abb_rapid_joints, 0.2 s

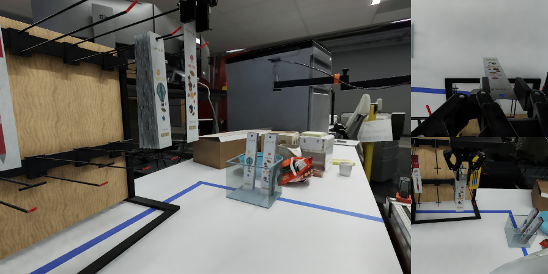R joints 16 -30 4 -136 1 106 14, 372 139 396, 0 1 -100, -9 100 1, 33. Camera 191 398 267, 54 -83 -13, -84 -54 -2
MoveAbsJ [16.0,-29.9,3.8,-135.7,1.3,106.3,13.7], vmax, fine, tool0;
g_MoveTo 32.6;

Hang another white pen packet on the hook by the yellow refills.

MoveAbsJ [15.8,-27.1,3.5,-133.6,0.9,107.0,13.2], vmax, fine, tool0;
g_MoveTo 0.1;
